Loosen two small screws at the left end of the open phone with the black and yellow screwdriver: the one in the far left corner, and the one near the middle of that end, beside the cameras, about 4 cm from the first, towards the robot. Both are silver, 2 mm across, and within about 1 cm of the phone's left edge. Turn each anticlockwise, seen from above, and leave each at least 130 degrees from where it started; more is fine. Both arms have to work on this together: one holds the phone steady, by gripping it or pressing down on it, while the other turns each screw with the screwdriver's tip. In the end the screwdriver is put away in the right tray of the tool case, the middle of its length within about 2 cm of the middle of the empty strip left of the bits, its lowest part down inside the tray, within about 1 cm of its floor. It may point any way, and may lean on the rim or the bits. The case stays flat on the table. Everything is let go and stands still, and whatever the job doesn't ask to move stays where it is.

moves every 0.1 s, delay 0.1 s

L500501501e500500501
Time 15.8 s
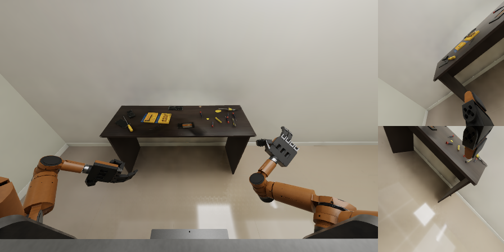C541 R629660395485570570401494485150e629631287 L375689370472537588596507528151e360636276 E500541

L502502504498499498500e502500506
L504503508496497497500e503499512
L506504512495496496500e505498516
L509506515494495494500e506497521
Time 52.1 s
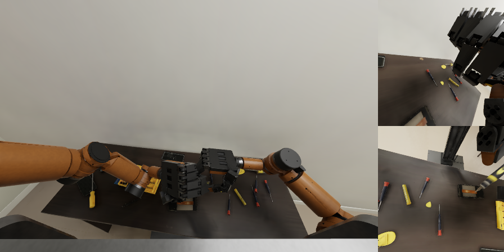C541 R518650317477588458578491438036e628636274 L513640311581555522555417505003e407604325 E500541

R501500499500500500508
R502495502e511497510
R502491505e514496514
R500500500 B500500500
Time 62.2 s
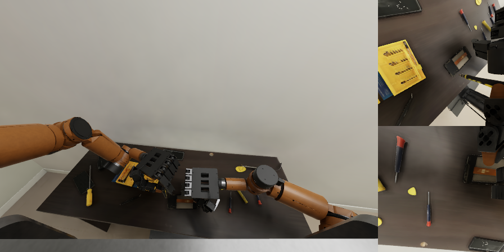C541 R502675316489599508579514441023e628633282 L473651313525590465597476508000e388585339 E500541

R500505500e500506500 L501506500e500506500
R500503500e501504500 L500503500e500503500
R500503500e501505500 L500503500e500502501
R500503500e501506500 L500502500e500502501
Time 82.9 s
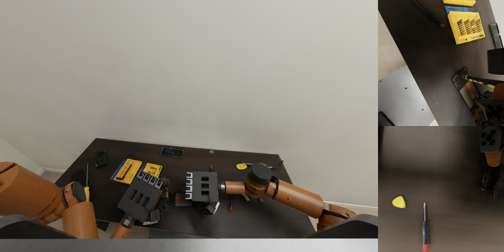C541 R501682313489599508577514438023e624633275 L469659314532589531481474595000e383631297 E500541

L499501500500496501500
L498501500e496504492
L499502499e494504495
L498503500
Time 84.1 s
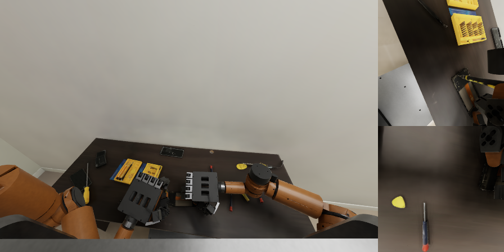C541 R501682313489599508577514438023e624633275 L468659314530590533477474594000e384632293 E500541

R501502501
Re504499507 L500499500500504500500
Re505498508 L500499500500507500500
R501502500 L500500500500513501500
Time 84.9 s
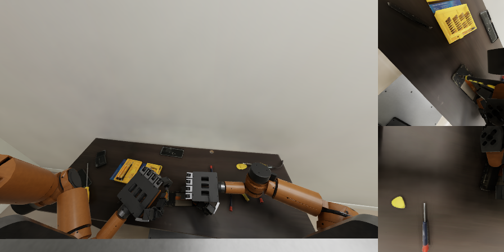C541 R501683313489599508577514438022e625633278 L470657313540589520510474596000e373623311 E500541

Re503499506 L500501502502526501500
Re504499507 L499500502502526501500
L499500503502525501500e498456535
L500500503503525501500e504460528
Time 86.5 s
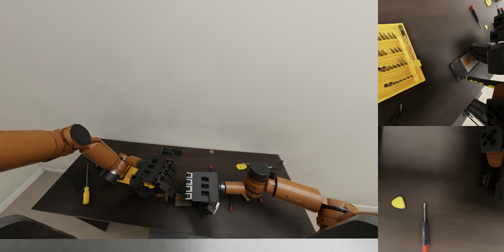C541 R501683313489599508577514438022e627632281 L471658310532590470595471514000e383591338 E500541

hold
hold
hold
L500500502
L499500503
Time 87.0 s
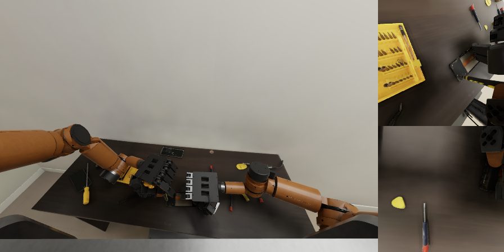C541 R501683313489599508577514438023e627632281 L471658310532590470595471514000e383591338 E500541

hold
hold
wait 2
L500502500
L500502500
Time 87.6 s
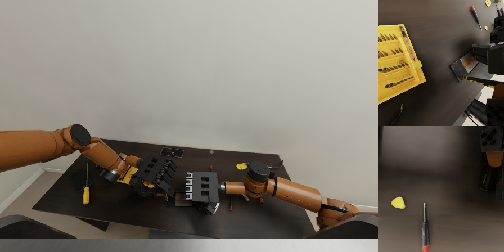C541 R501683313489599508577514438023e627632281 L471658311532590470595471514000e383592338 E500541

L501502499
L501503499
L500502500
hold
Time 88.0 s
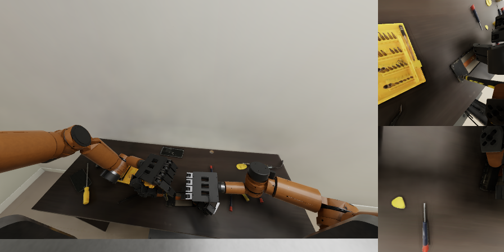C541 R501683313489599508577514438023e627632281 L471659310532590470595471514000e384592337 E500541

hold
hold
L500502500
L500502500
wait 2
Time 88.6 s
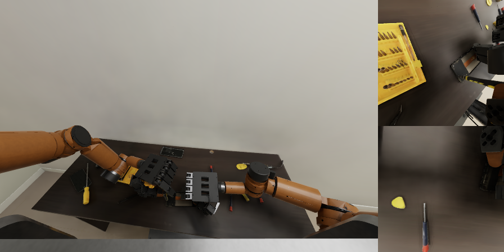C541 R501683313489599508577514438023e627632281 L471659310532590470595471514000e383592337 E500541

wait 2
L500501500500499501500
L500501500500497501500
L499500500500494500500
L499500500500492500500
L499501500500491500500
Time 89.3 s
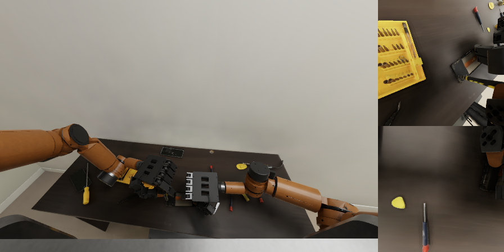C541 R501683313489599508577514438023e627632281 L471659311534590472594471520000e381591338 E500541

L499501500499489500500
L499501500499489501500
L499501500500489501500
L499500499499489500500
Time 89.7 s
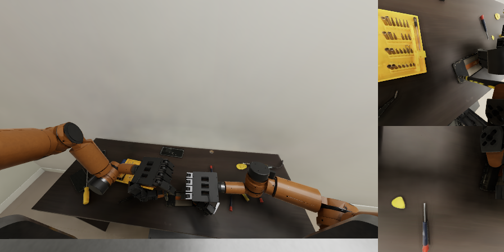C541 R501683313489599508577514438023e627632281 L471659311538590479589471535000e375590339 E500541

L499500499499489500500
L499501500499488501500
L499501500499489501500
L499501499499489500500
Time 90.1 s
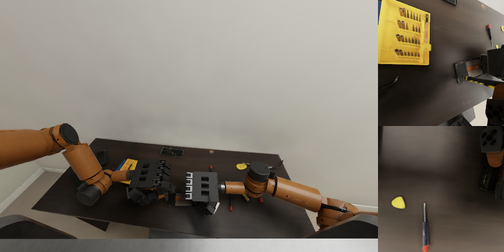C541 R501683313489599508577514438023e627632281 L471659311541590486581471551000e370592339 E500541

L499501499499488500500
L499501499499488501500
L500501499499489501500
L500501499499489500500
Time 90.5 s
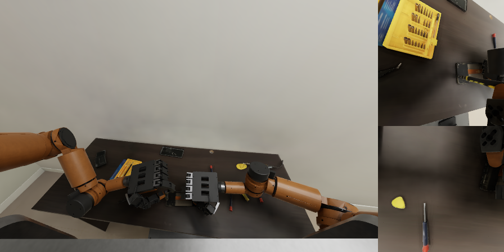C541 R501683313489599508577514438023e627632281 L471659312543590493571471564000e367596337 E500541

L499501499499489500500
L499501498499489501500
L499501499500489501500
L500501499499490500500
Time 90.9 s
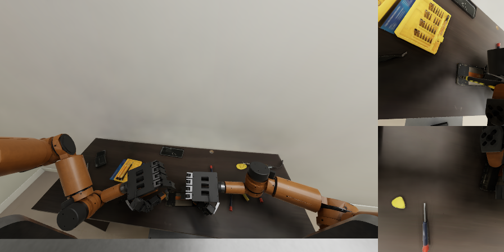C541 R501683313489599508577514438023e627632281 L471659312543590502558471576000e366601333 E500541

L500501498499489500500
L499501498499489500500
L500501498499489500500
L500501498499489500500
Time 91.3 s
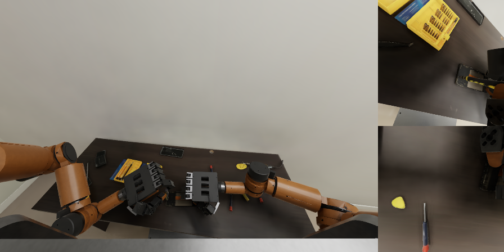C541 R501683313489599508577514438023e627632281 L470659313543590509544471585000e367608328 E500541

L500500498499489500500e512514488
L500501499499491501500e513511490
L500501498499494500500
L499500499500495500500
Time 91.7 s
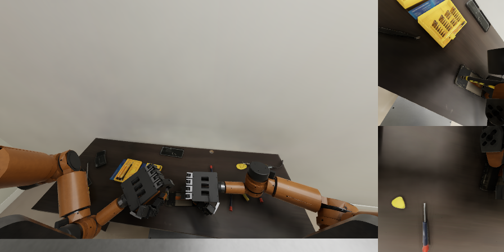C541 R501683313489599508577514438023e627632281 L470659313541590515530471591000e371614323 E500541

L500501499500497500500
hold
hold
hold
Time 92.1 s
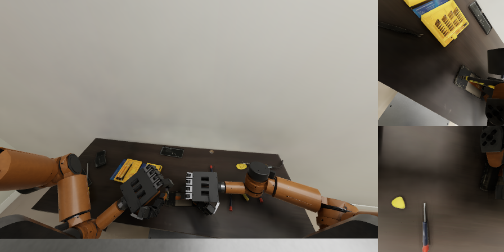C541 R501683313489599508577514438023e627632281 L470659313541590517526471592000e372616321 E500541

hold
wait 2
L500498500
L500496501
L500497501
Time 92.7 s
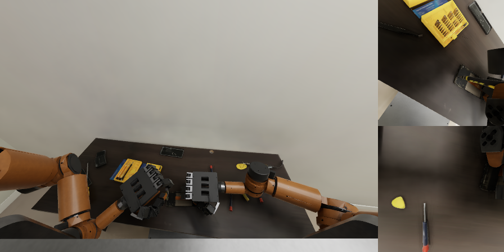C541 R501683313489599508577514438023e627632281 L470659313540590517526471592000e372616321 E500541

L500498500
L501498500500503501500
L501497502500507501500
L501497504500512500500e500474523
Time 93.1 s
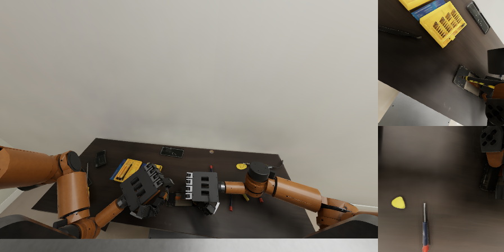C541 R501683313489599508577514438023e627632281 L470657313541590515530471591000e371613324 E500541

L501497506500516500500e499466528
L502497509501521501500
L502500509500524501500
L501500512502524501500
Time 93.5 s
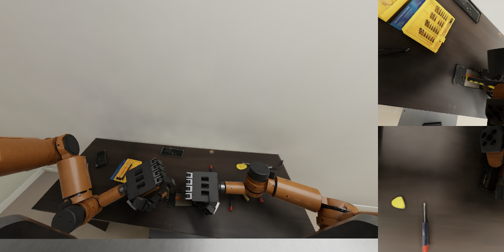C541 R501683313489599508577514438023e627632281 L471656314543590500555474579000e370599334 E500541

L502500510502525501500
L502500509501525501500
L502500509501526501500
L502501508501525500500
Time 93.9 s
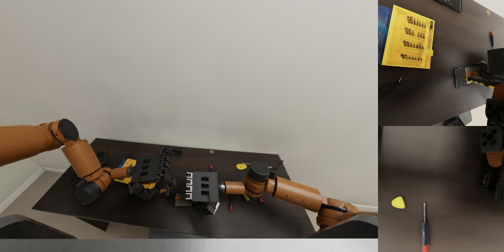C541 R501683313489599508577514438023e627632281 L472656317539591483582475552000e373587340 E500541

L503502507501524500500
L503504506501520500500
L503505505501517500500
L502504503501512500500
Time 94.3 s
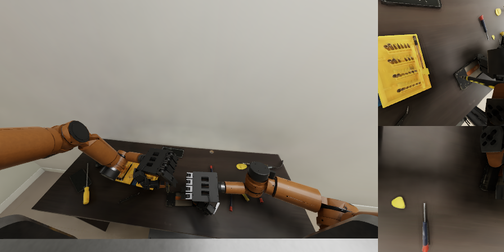C541 R501683313489599508577514438023e627632281 L472657320530591470595476520000e384589339 E500541

L503503500501507499500
L501502500500503500500
hold
hold
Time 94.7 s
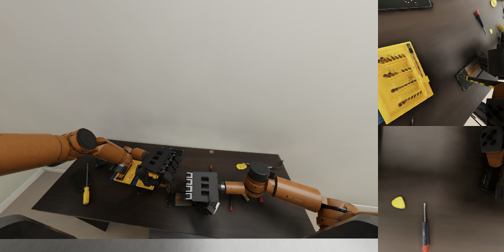C541 R501683313489599508577514438023e627632281 L473658320527591468596475511000e390595335 E500541

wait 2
L500503499
L500504499
L500503499
hold
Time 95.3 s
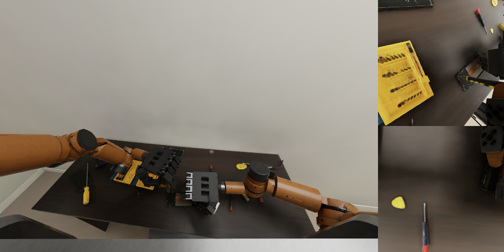C541 R501683313489599508577514438023e627632281 L473659320527591468596475511000e390595334 E500541

hold
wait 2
L501502500
L501502500
hold
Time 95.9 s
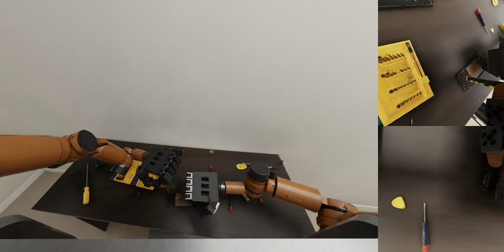C541 R501683313489599508577514438023e627632281 L473659320527591468596475511000e390596334 E500541

hold
hold
L500502500
L500502500
hold
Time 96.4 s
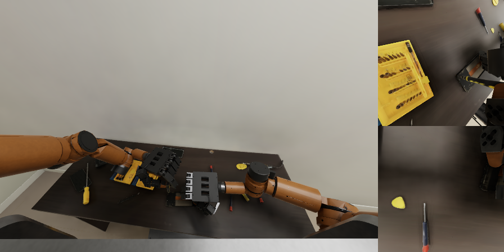C541 R501683313489599508577514438023e627632281 L473660320527591468596475511000e390597334 E500541

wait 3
L499501500500499500500
L499501500500497500500
L499501500500494500500
L499500500500492500500
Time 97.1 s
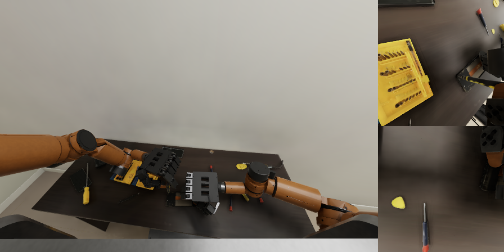C541 R501683313489599508577514438023e627632281 L473660320528591469596475514000e388595335 E500541

L499500500500490500500
L499500501500489500500
L498500501499489501500
L499500501499488501500
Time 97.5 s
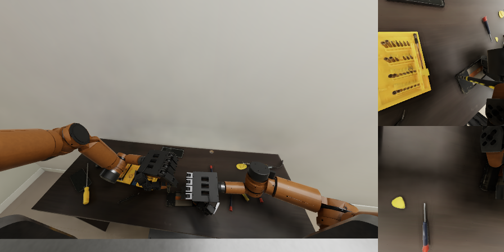C541 R501683313489599508577514438023e627632281 L473660320533591475592475529000e382590339 E500541

L499500501500488500500
L498501500500489500500
L498501500499488500500
L499500500499488500500
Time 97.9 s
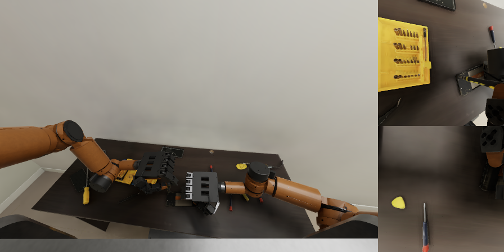C541 R501683313489599508577514438023e627632281 L473660321537591481585474545000e376588340 E500541

L499501500499488501500
L499501500499489500500
L499500500499489500500
L498501500499488501500
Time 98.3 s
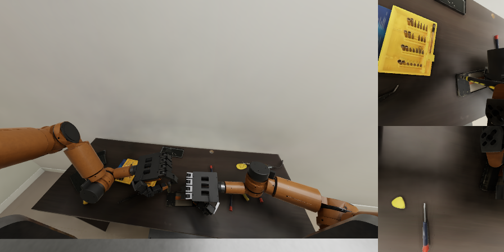C541 R501683313489599508577514438023e627632281 L473660322540591488576475560000e372590339 E500541

L498501500499488500500
L499501500500488500500
L499501499500489500500
L498501499499489500500
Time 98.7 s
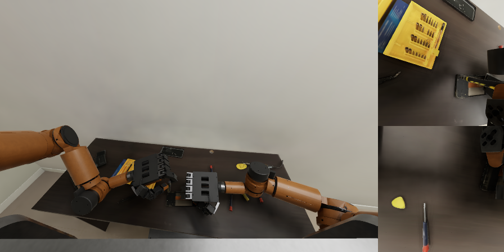C541 R501683313489599508577514438023e627632281 L473660323541591496563474573000e370594338 E500541

L499501499499488501500
L499501499499489500500
L499501499499489500500
L499501499499488500500
